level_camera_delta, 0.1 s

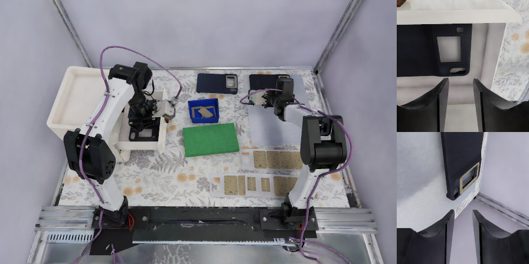R 339 852 695, 0 59 81, 0 -81 59, 26. L -217 766 479, 16 99 -5, 0 -5 -100, 32. Camera 951, -1 86 51, 100 1 0

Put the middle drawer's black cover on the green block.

R500500500500500500501 L496498488497501497499
